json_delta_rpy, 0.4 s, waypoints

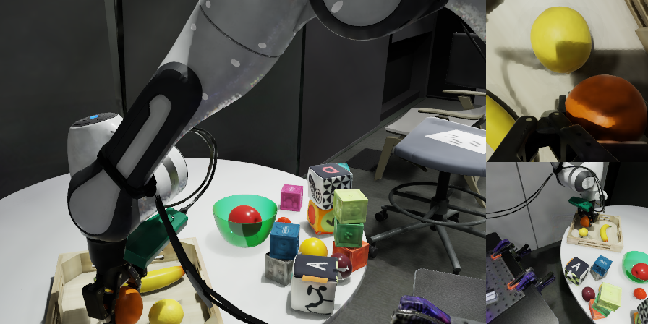R 656 -11 43, -2 -3 -100, 1 100 -3, 68. Camera 234 547 570, 32 -88 -35, -94 -34 0

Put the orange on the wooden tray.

{"arm": {"position": {"x": 12.8, "y": 3.3, "z": -12.7}, "rotation": {"roll": 1.4, "pitch": -1.3, "yaw": -0.7}, "grip": 0.32}}
